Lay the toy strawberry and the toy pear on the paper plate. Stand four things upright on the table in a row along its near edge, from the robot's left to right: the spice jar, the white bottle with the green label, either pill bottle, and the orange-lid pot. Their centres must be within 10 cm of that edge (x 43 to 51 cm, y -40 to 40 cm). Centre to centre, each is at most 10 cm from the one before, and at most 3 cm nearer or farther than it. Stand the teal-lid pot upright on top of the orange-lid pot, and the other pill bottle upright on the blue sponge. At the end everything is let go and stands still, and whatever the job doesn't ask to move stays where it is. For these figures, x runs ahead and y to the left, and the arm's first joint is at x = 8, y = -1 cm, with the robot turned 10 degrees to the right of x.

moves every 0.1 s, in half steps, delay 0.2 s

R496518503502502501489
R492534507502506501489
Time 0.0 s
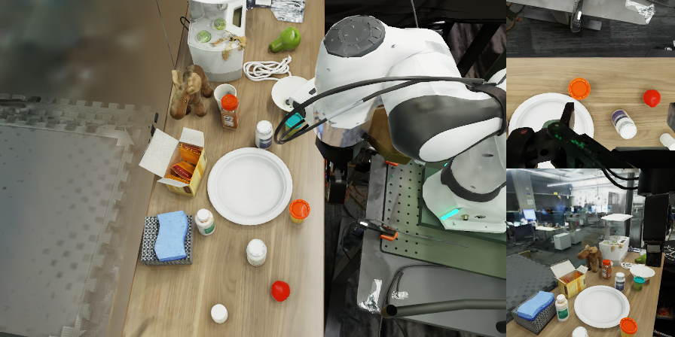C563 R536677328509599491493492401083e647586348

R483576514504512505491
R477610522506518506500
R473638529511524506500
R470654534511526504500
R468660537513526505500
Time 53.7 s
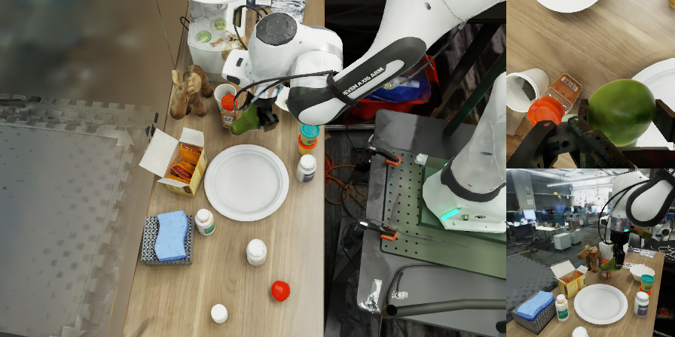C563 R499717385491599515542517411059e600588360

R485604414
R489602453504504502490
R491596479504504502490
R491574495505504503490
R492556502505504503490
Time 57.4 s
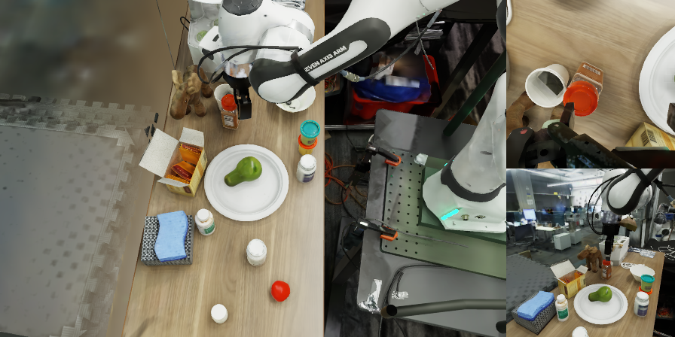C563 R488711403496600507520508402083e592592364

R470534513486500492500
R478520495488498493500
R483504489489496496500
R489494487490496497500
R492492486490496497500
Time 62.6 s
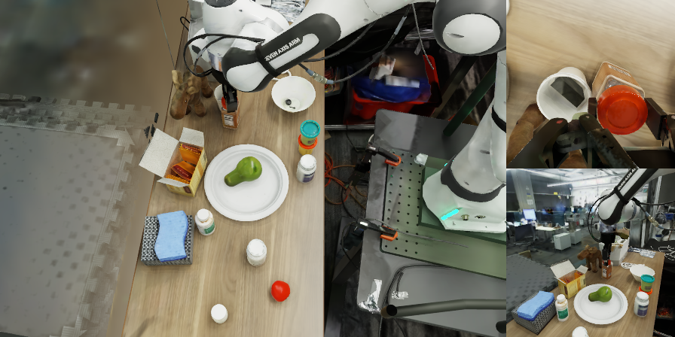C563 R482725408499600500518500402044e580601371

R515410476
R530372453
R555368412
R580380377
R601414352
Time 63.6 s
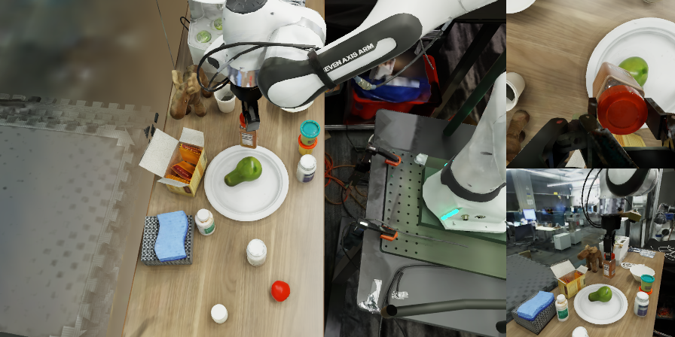C563 R500702373501600499518499402044e606587358

R603514353502502505490
R597522355501502507490
R590536360498502508490
R583544365496502507490
R567556389496504507490
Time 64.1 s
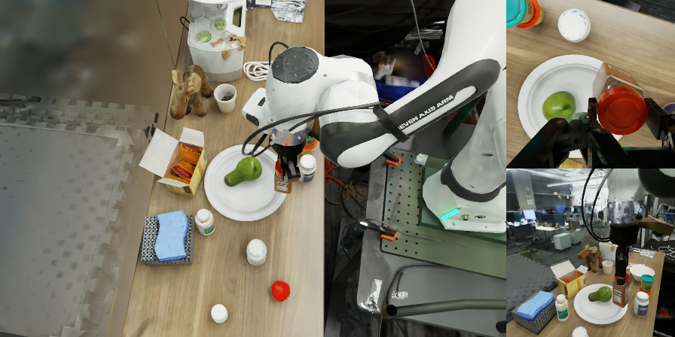C563 R519707344502600501519501402044e621584351

R554564409497504505490
R532568442497504505490
R512570466495504504490
R496560482496504503490
R488552489
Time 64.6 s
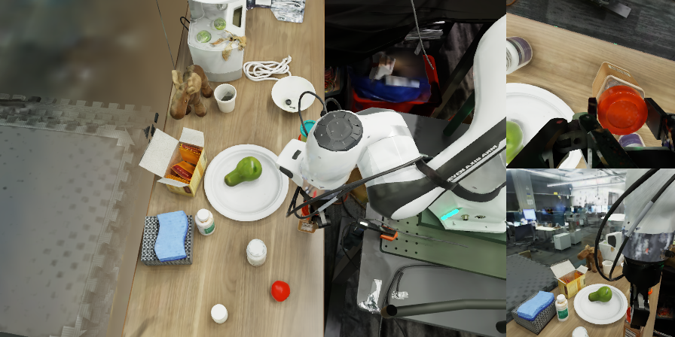C563 R531719328500600502519502402044e623584349

R484532491
R482518495
R481506497
R481500497
R481500497
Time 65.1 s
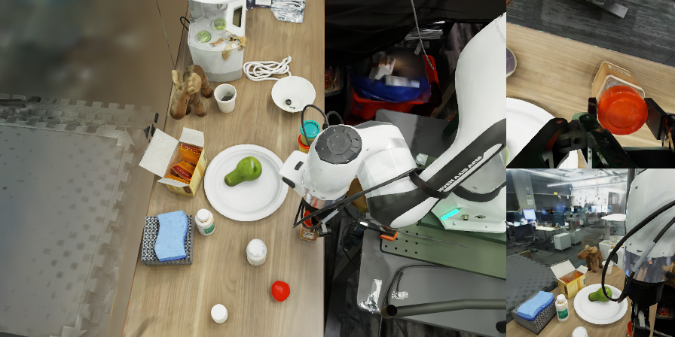C563 R532725327501600500518500402044e618584348

R481500497
R485500499
R487500500
R489500499
R494500499
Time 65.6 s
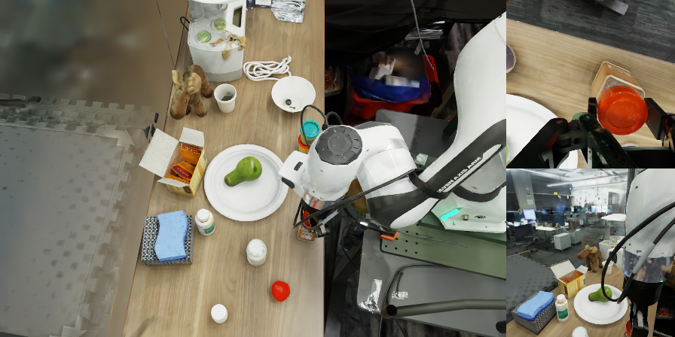C563 R531725327500600500518500402044e617584348

hold
hold
hold
hold
R502500501500500500528
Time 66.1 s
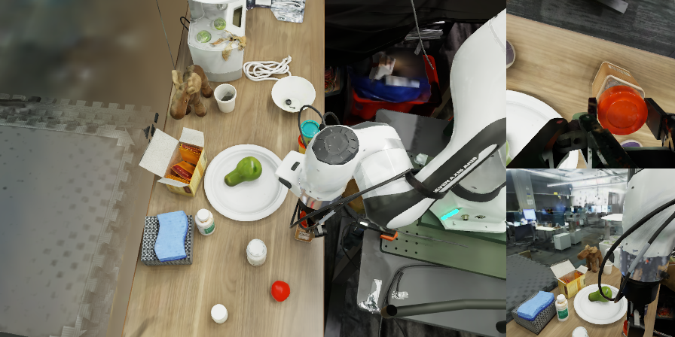C563 R529725326499600500517500402044e616584348

R502498501500500500528
R502498501500500500528
R502496501500500500520
R502480501500500500511
R502464501
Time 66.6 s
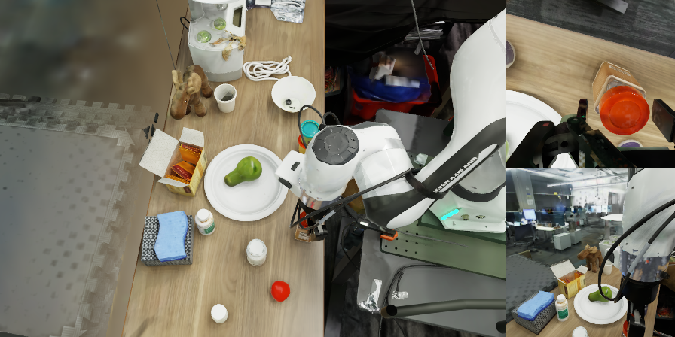C563 R529725326499600500517500402069e617584348

R496436498
R494414494
R462412477
R432422458
R401458439
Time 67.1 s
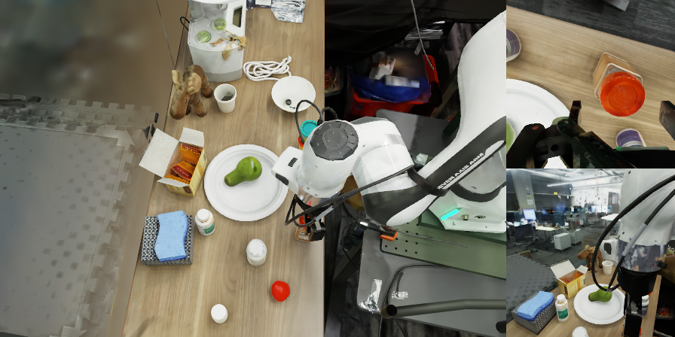C563 R526717326498600501517501402072e618584348

R380492428498500495500
R382534432498500492500
R389564437499500490500
R421574457499500490500
R446570469498500492500
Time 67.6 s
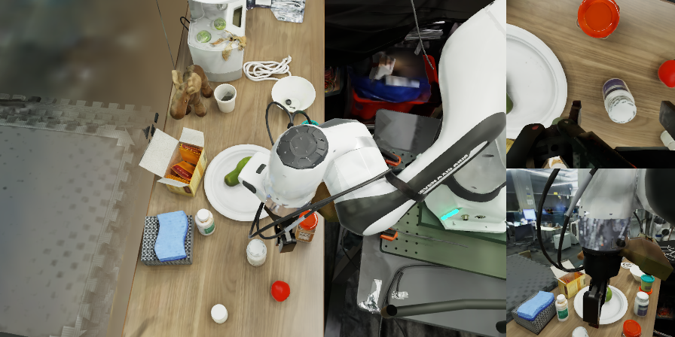C563 R507712316496600500518501402072e608586348

R470546479
R483522486
R490504493
R494496494
R497496496
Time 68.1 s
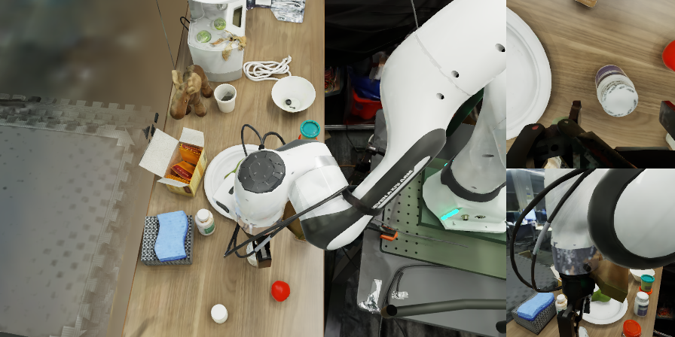C563 R501722312500600499517499402072e593591348

R499498497
hold
hold
hold
hold
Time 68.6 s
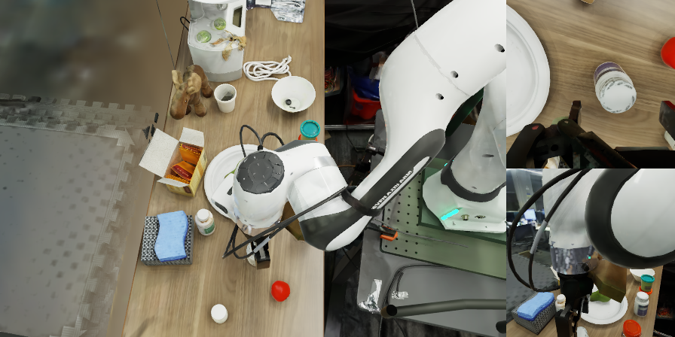C563 R500721311499600499518499402072e593591348

hold
hold
hold
hold
hold
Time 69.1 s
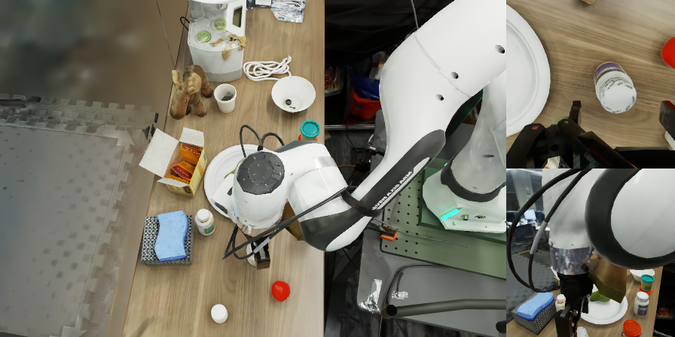C563 R500721312499600499518500402072e592591347

R500516500
R498532499
R498556499
R499574497
R501580498
R502578496
R504562497
R504546497
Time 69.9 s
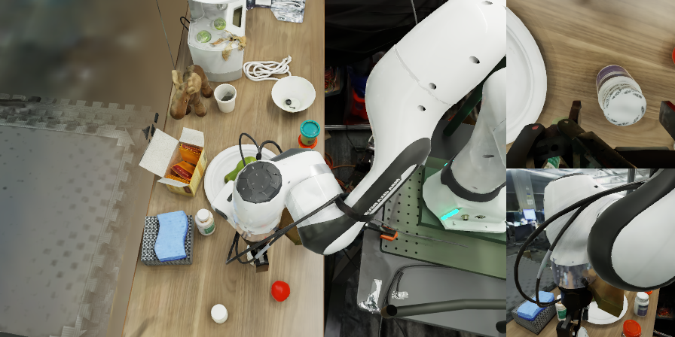C563 R500731312499600500518500402072e587594347

R501526498
R501514498
R501506498
R501504498
R500504500
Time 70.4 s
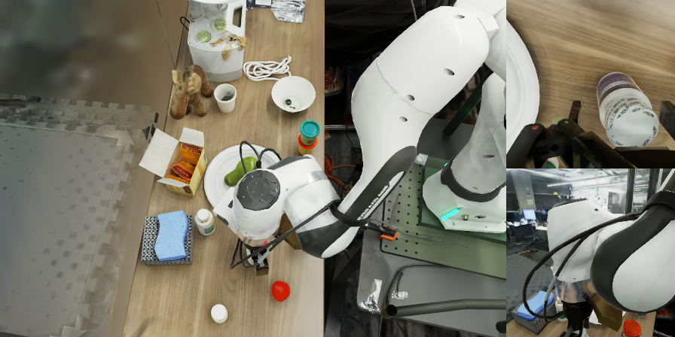C563 R500737312500600500518500402072e583596347

R500504500
R500504500
R503504499
R503504499
R503504499
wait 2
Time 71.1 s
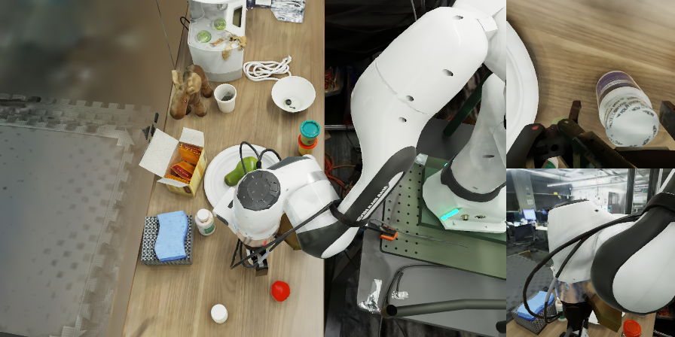C563 R500737312499600499518499402072e583596347

hold
hold
hold
R502500501500500500460
R502500501500500500460
R502500501500500500460
